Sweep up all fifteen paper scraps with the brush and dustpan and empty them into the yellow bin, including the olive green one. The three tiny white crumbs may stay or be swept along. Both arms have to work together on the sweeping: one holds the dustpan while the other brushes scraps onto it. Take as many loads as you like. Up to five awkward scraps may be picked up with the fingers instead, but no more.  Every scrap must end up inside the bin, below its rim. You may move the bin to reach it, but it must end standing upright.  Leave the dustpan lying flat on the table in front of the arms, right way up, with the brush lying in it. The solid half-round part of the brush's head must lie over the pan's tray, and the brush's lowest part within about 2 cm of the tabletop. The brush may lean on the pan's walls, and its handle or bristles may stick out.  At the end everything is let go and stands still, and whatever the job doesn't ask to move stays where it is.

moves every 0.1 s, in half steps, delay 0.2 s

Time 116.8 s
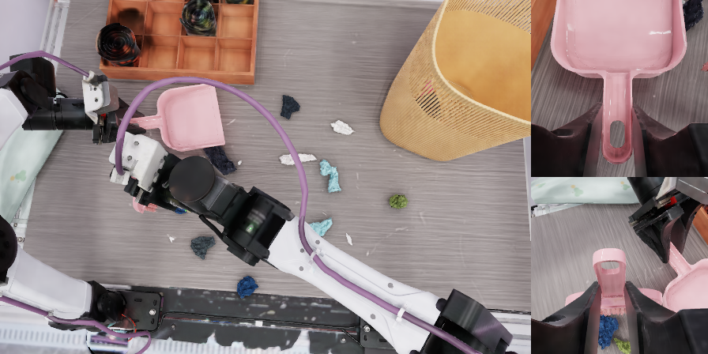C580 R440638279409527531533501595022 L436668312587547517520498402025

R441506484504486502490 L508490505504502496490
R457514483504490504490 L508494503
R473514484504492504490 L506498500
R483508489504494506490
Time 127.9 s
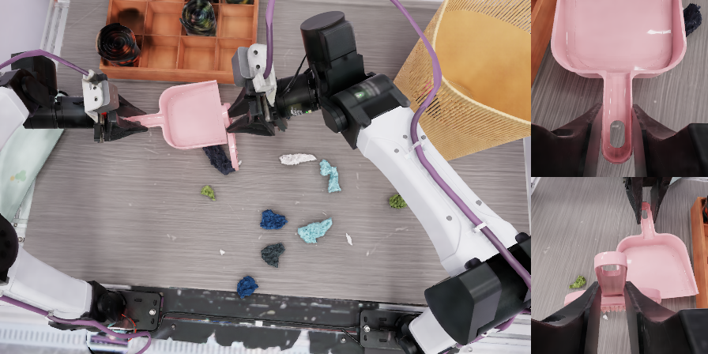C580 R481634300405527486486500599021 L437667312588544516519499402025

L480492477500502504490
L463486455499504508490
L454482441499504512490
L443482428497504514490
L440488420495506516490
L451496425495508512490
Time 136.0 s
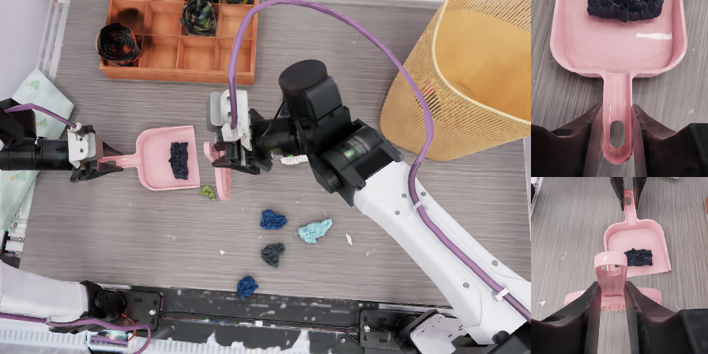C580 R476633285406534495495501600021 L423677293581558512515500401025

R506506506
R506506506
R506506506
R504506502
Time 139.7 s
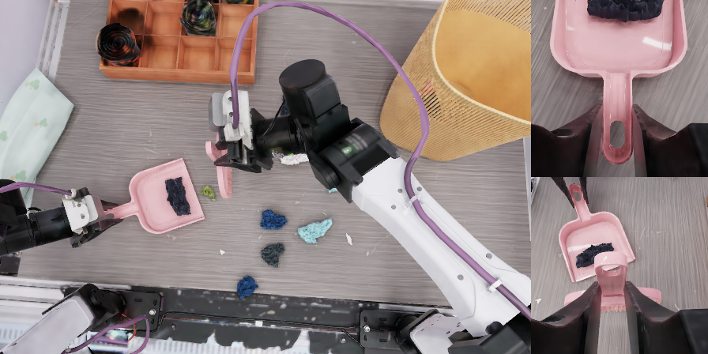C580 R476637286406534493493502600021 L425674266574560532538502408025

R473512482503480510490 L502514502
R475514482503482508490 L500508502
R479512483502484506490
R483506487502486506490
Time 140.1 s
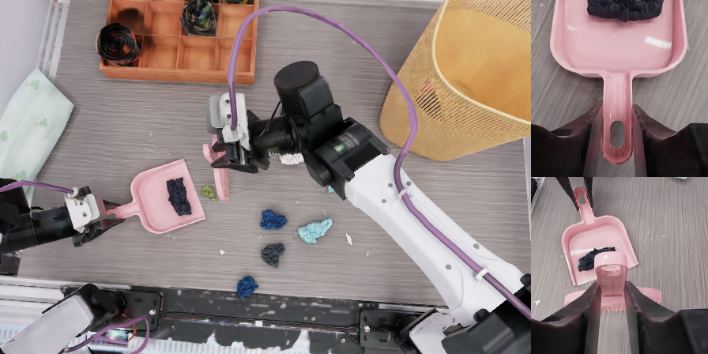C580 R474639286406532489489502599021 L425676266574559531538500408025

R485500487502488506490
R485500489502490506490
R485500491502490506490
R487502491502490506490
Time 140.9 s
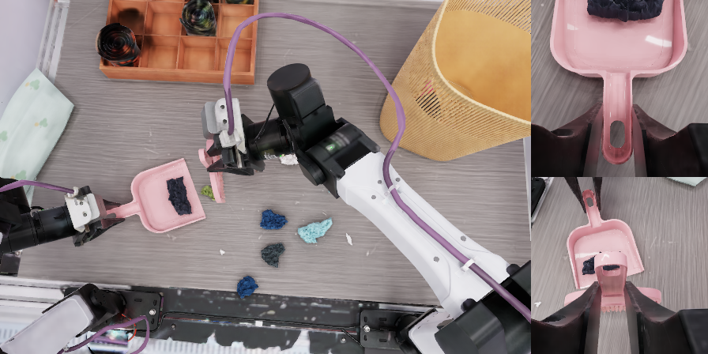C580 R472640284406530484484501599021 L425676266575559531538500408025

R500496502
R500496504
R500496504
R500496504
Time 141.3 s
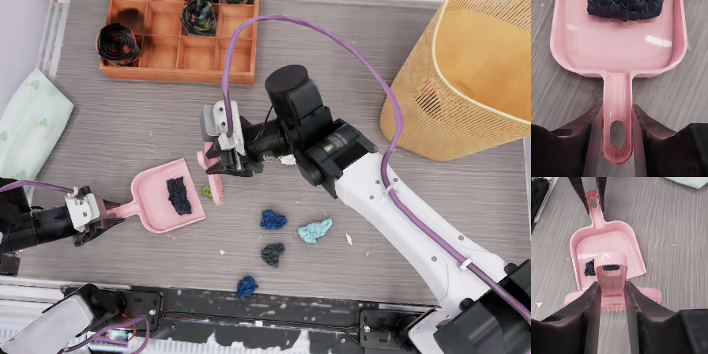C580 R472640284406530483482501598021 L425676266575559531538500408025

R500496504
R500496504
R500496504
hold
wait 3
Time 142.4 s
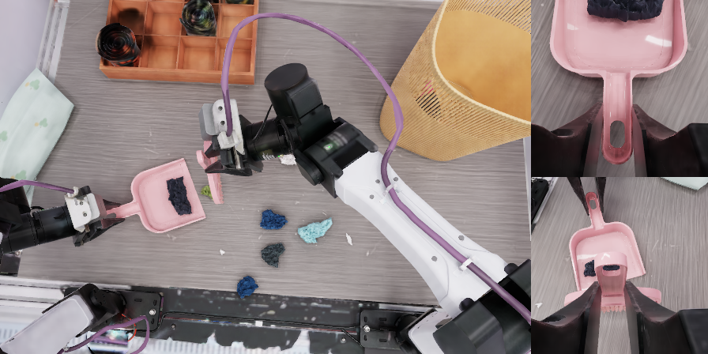C580 R472640284406529483482501598021 L425676266575559531539500408025

R498526502502500502490 L502504500
R498554502 L500508500
R498564504504500502490 L500506500
R500572500 L498506500
R502558496 L500504500
R503542492500500500490
R495530484500492500490
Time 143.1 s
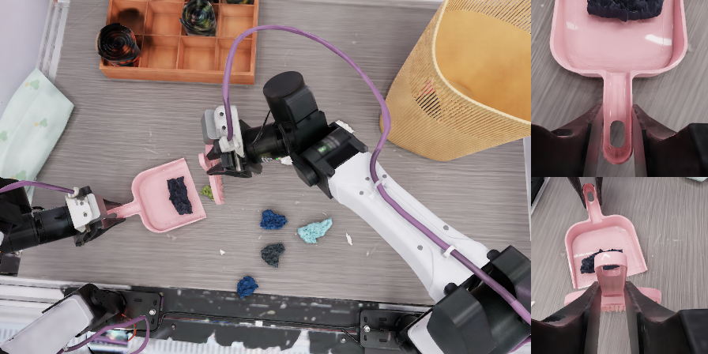C580 R471648284406530483482501598021 L425677267575559531539500408025

R482526479498486498490
R468522476498478498490
R454512471498474498490
R452498471500472502490
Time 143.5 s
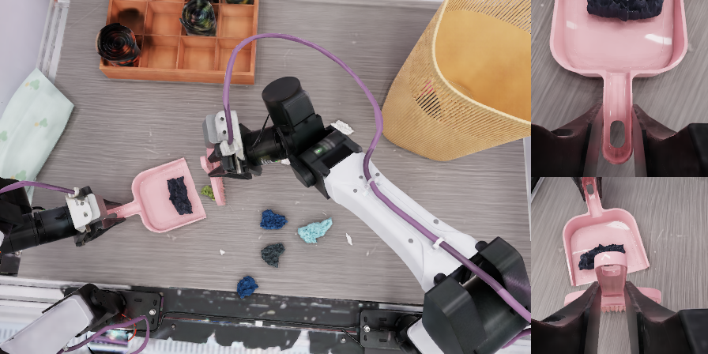C580 R470652284407531480480502598021 L425677267575559531539500408025

R458498469498474500490
R466498470498478500490
R472498474496480500490
R476496476496484502490
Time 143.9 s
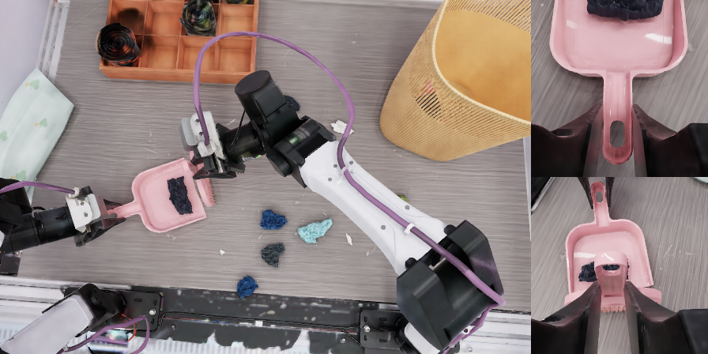C580 R463652283409531471470500595021 L425677267575559531539500408025

R478494478498486502490
R480494479498490502490
R479490481498494502490
R472490478
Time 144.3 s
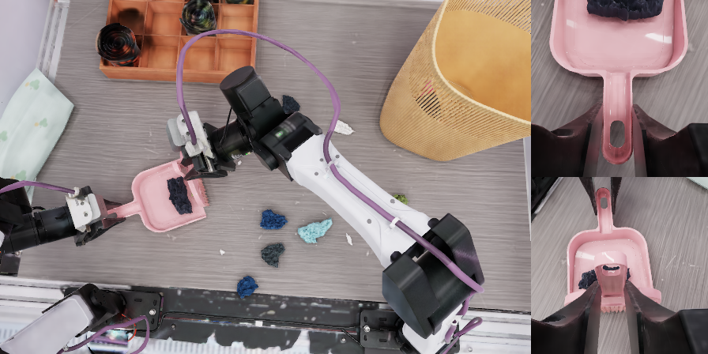C580 R459651282411531467465500594021 L425677267575559531539500408025

R466492476
R462494477
R460496479
R468496480496500498490
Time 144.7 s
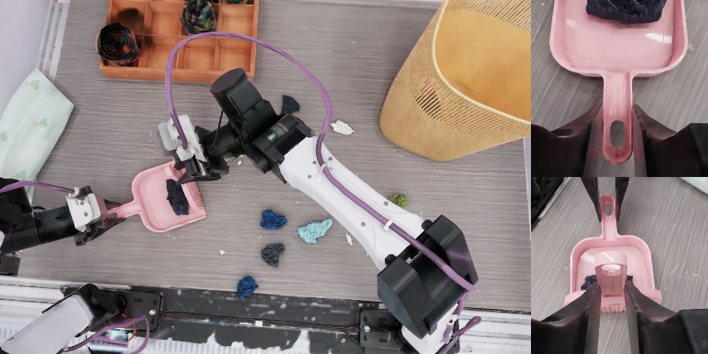C580 R456651279412530465463500593021 L425677267575559531539500408025

R477492484
R489474487494500494490
R501460486491500493490
R503448492494500494490
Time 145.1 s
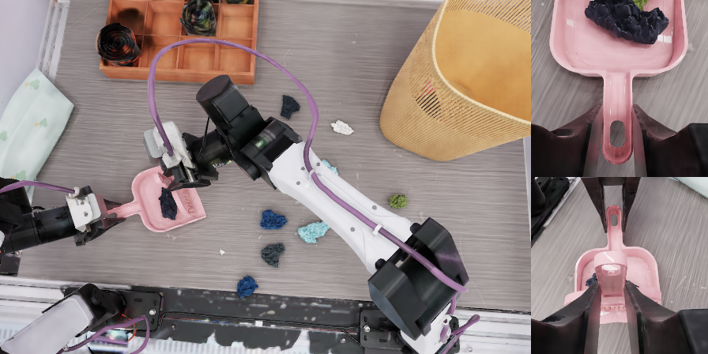C580 R452650277412530463462501592021 L425677267575559531539500408025

R505452492496500496490
R507460491498500498490
R508464493
R506464496
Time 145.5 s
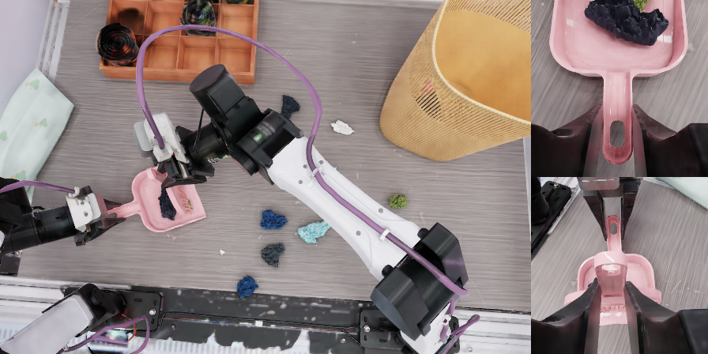C580 R452643277412531463462502592021 L425677267575559531539500408025

R506460500502500502490
R506460500
R506466500502500504490
R506468500
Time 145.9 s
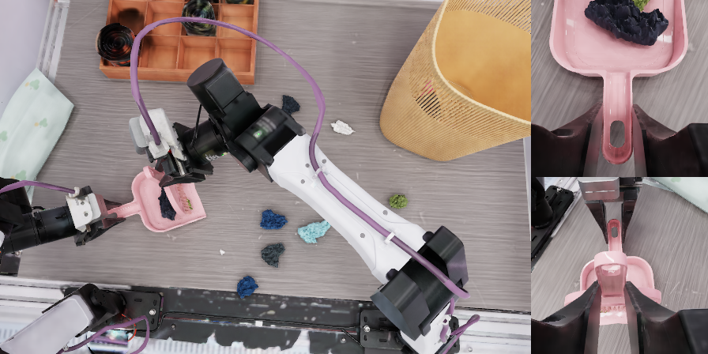C580 R452640278412531463462502592021 L425677267574559531539500408025

R506470500
R506470500
R506476498
R506480496
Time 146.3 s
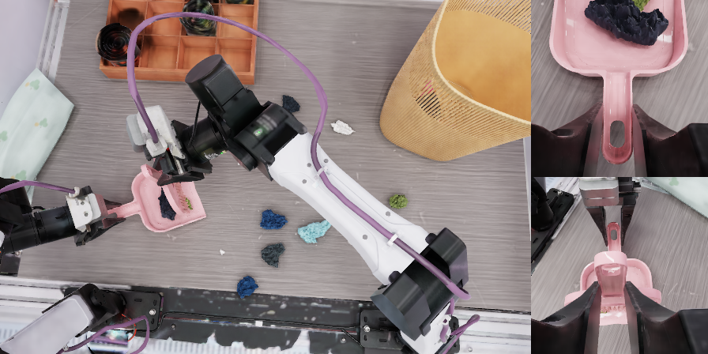C580 R452638278412530463462502592021 L425677267574559531539500408025

R506482496
R506482498
R506482498
R504480498
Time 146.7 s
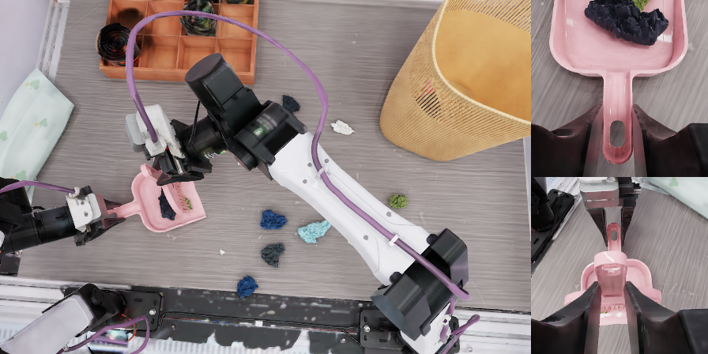C580 R452638278412531463462502592021 L425677267574559531539500408025

R504482496
R502482496
R502482496
R502486496
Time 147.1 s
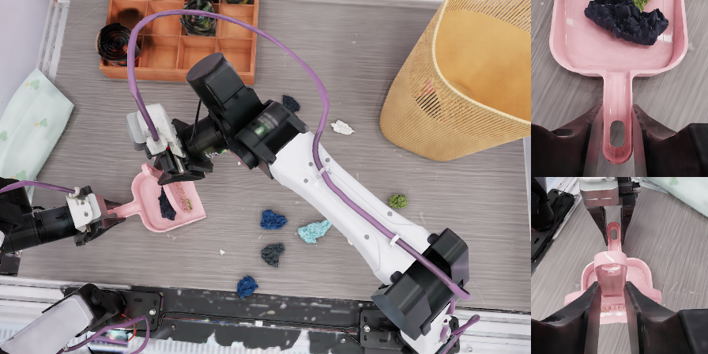C580 R452637278412530463462502592021 L425677267574559531539500408025

R500494498
hold
R498504500
R498506502
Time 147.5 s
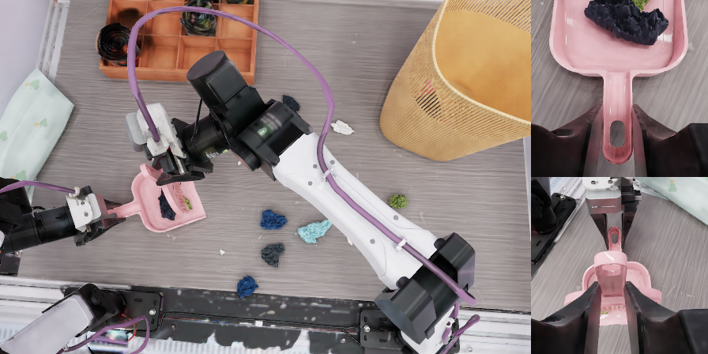C580 R453635277412529463461501592021 L425677267574559531539500408025

R498506502
R498506502
R498504502
R498504502
R500504502
R500506502
R500506500
R500506500
R500506500
R500506500
R517506519500516500490 L500498500
R537506535500532498490
R554504552500546498490
R561490566502556498490 L500496500
R557476574506560502490
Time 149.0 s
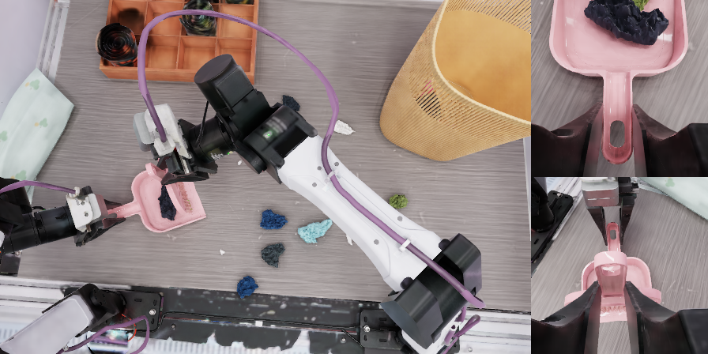C580 R457638279410531469469503595021 L425677267574559531539500408025

R555478572504560502490
R555488572502562502490
R557494574500562500490 L498496502
R560498576500564500490 L498498504
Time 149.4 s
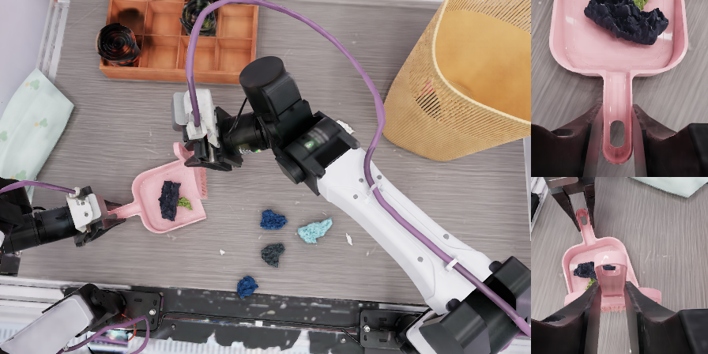C580 R466635288405531493493501600021 L425677266575559531539499408025

R562494576500564500490 L498498504
R564492576500564500490 L498498504
R566492575500564502490 L498498504
R568492575502564502490 L498498504
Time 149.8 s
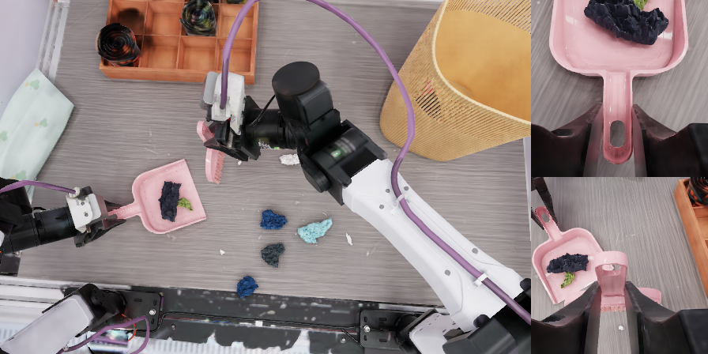C580 R475636297407533518519502598021 L425677266575559530539498408025

R570496575500566502490 L498498504
R571494573500566502490 L498498504
R573492573502566502490 L498498504
R575492573502566502490 L498498504
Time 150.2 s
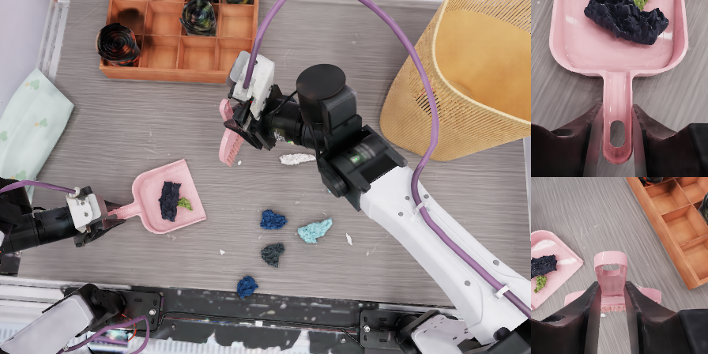C580 R484635306415534541544502590021 L425677266575559530539498408025

R578492575502566502490
R580492574502566502490
R581492572502568502490
R577490567504564504490
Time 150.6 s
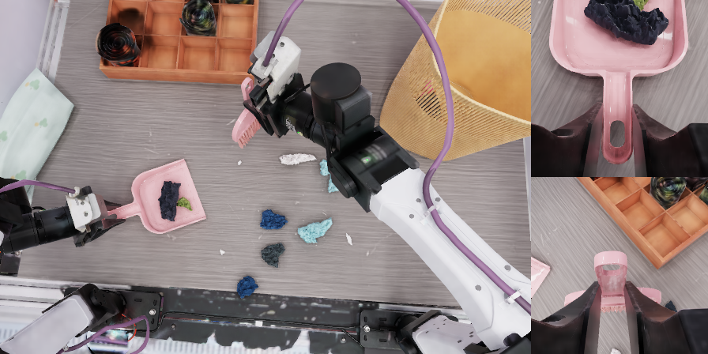C580 R493635314429536560565501576021 L425677266574559530539499408025

R571488561504560504490
R562486554506552504490
R547484543506540504490
R541484539506536504490
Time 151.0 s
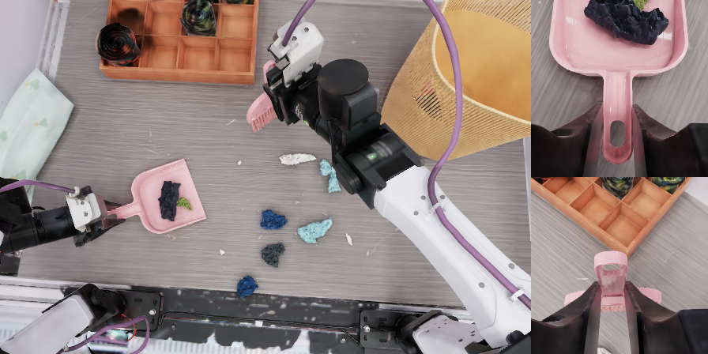C580 R501636321445538575581500559021 L425677266574559530539499408025

R535484538506532506490
R533482538506530506490
R531482538506530506490
R529484536506528506490
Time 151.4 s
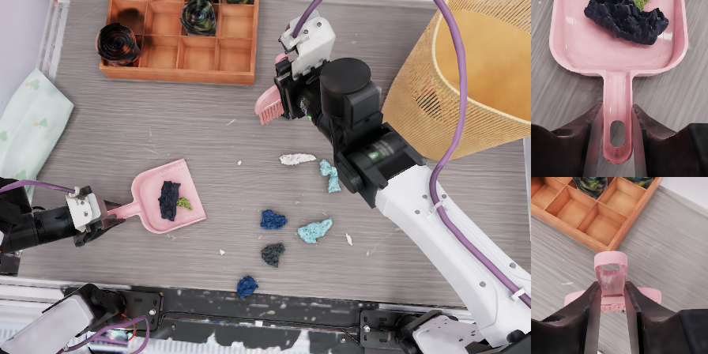C580 R505636324454538580586499550021 L425677266574559530539499408025

R527488536504528504490
R527494534504526504490
R524496532504524504490
R522500526502520502490
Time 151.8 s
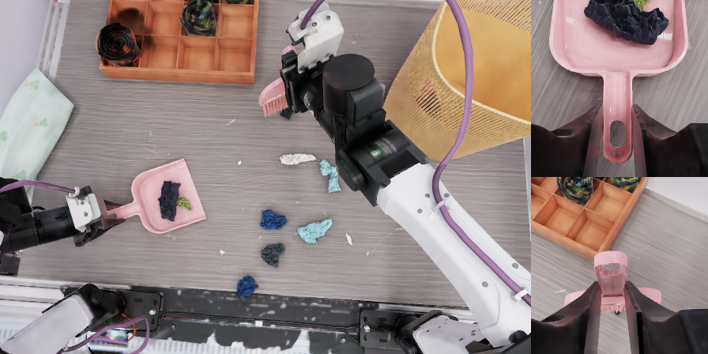C580 R508634327459536584590499544021 L425677266574559530539499408025

R518498523502518504490
R514498521502516504490
R511498519502514504490
R511498517502514502490
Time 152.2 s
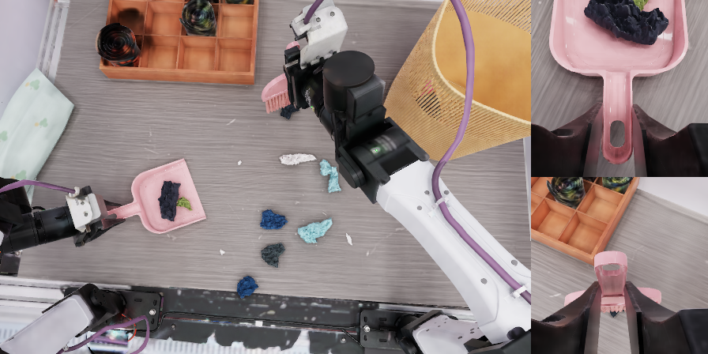C580 R509634327462536585591499541021 L425677266574559530539499408025

R509498515504512502490
R507496512504508502490
R503494508
R498492504
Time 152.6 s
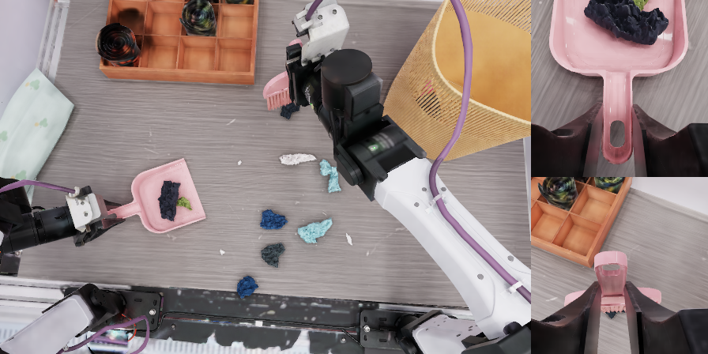C580 R510635329466537587593499536021 L425677266574559531539499408025

R498494502
R498496502
hold
hold
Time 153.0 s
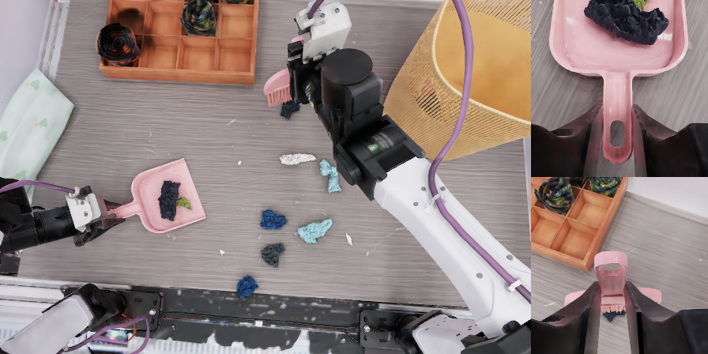C580 R511634330467535588594500535021 L425677266574560531539499408025

hold
hold
hold
R498504498
R498504498
R498502498
R498504498
R500504498
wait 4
L498470500504502494490
L496438500507502483490
L500436498507502481490
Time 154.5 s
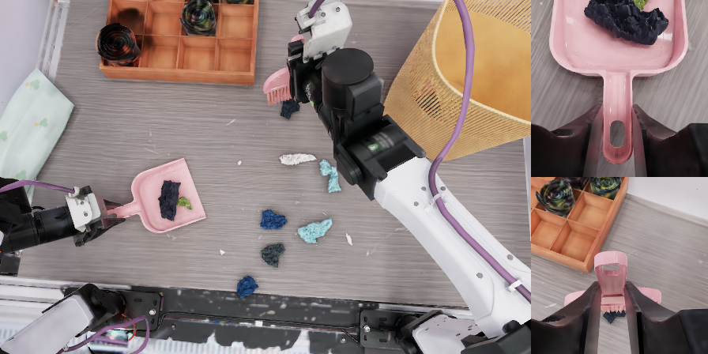C580 R511633330467534588594500535021 L425676267574559531538500408025

R506510522500504500490 L527448508501514480490
R511518543502506502490 L557468516494528478490
R514522561504510502490 L570480531491536483490
R513512563508510503490 L567488537493534486490
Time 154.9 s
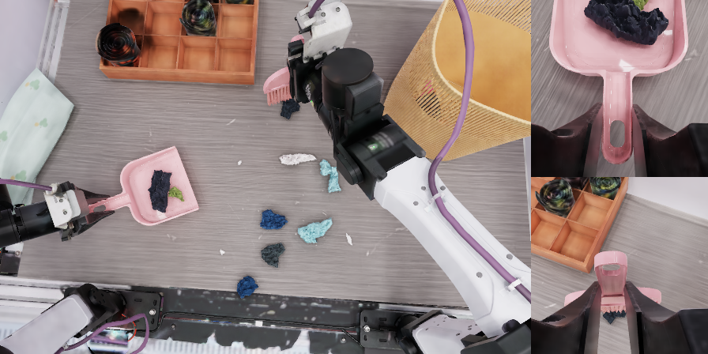C580 R511636332468535588594500535021 L425668271579553531534504406025

R508492556512508505490 L554496532491526491490
R501470540514504505490 L533500520492514495490
R501464536514504505490 L523502518492510497490
R500466534512504505490 L521502517494510496490
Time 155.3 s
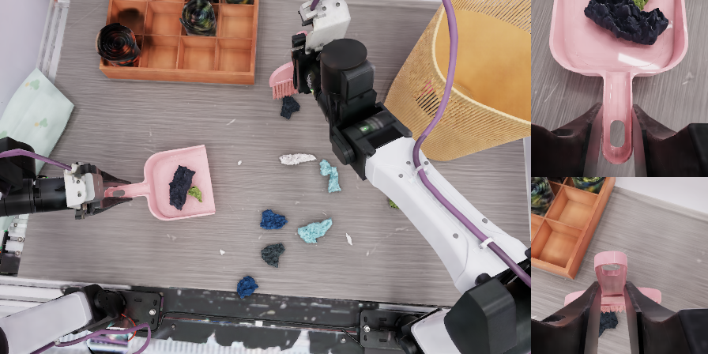C580 R513643339471536589595500531021 L434666277586550515516503401025

R502474532510504503490 L523502516494510496490
R504482530508504501490 L523504514492510497490
R504486526506504502490 L519504511492508499490
R502482524508504501490 L517504511492506499490
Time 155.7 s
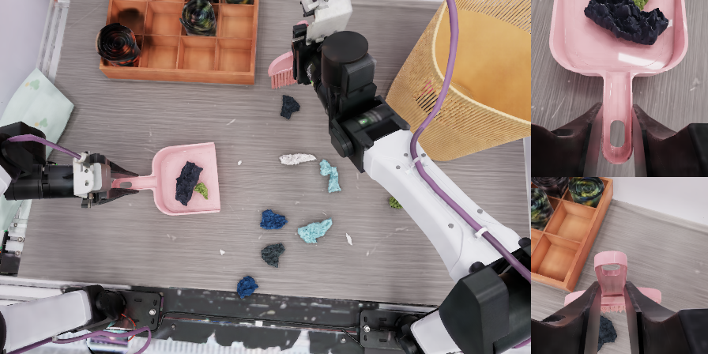C580 R514642343472533590595500530021 L437666280587549510510503401025

R502478524508504501490 L517504509492506499490
R504478524508504501490 L517504507492506499490
R503476520508504501490 L512504505492506499490
R503478516508504501490 L508504499492502499490
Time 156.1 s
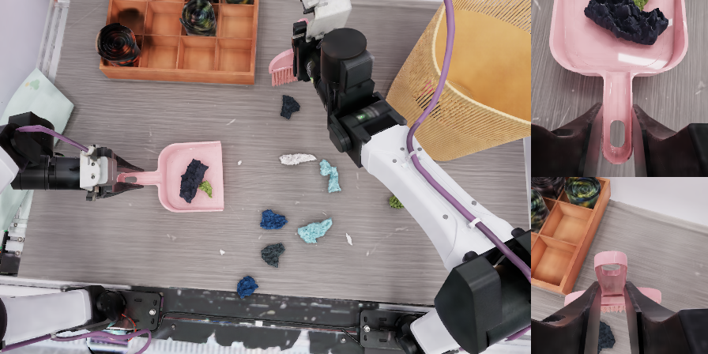C580 R514643345472533590596500529021 L439666282587549506505503400025

R503476512506504502490 L506504496492500499490
R501476512506504502490 L505504492492500499490
R501478510506504502490 L505504492492500499490
R503480510506504502490 L505504492492500499490
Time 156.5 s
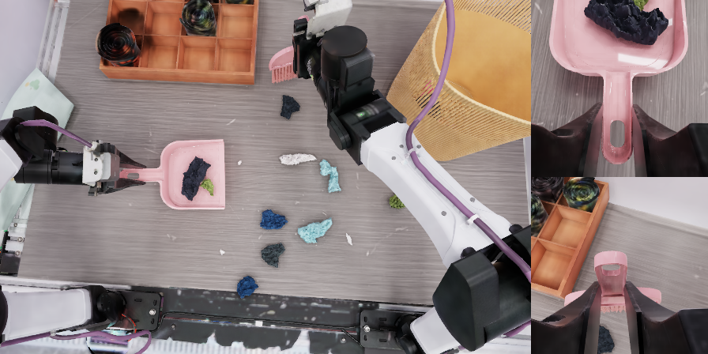C580 R514642346473532591596500529021 L439666284587549505504503400025

R503482508 L505504492492500499490
R502488506 L503504492494500498490
R502492504 L502502494
L502500494
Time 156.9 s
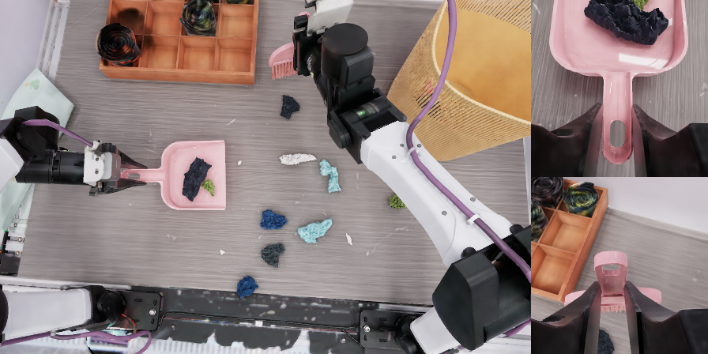C580 R514640347474530592596500528021 L440667283587549504504502400025

L502500494
L502500494
L502500496
hold
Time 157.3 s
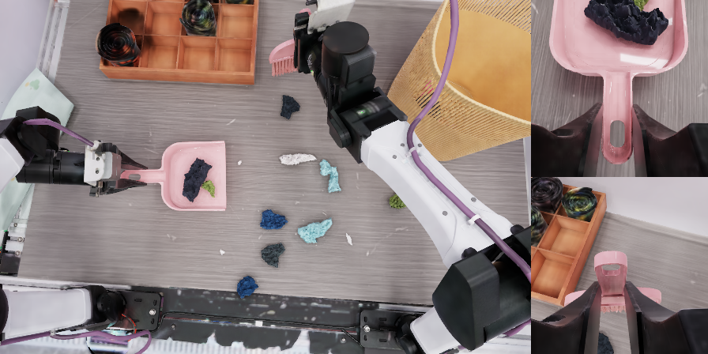C580 R514640347474529592596500527021 L440667283587549504504501400025

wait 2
R498524500
R496548502502498500490
R498560500
R500570496
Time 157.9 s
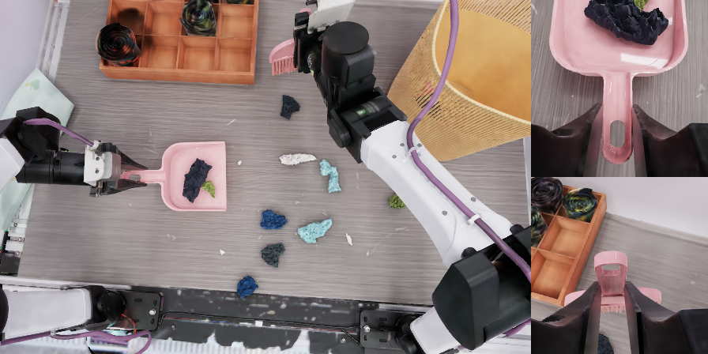C580 R514639348474527593596500527021 L440667283587549504504500400025

R501564492
R503548492
R511530481498502498490
R518524469498504498490
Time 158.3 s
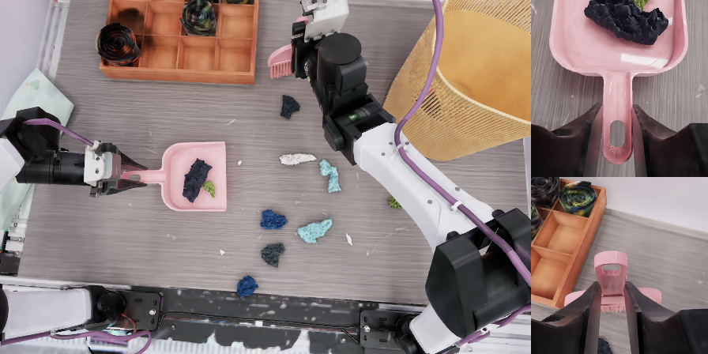C580 R514647348474527593596500527021 L440667283587549504504500400025

R530520444498508498490
R543508425500510500490
R550486410502512502490
R549486404502514502490
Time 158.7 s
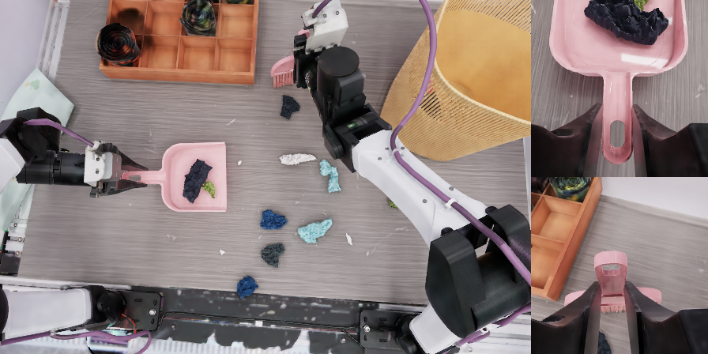C580 R517652344477529593597500525021 L440667283587549504504500400025

R533486429502510502490
R527490428502510504490
R526496422500510504490
R525502424498508502490
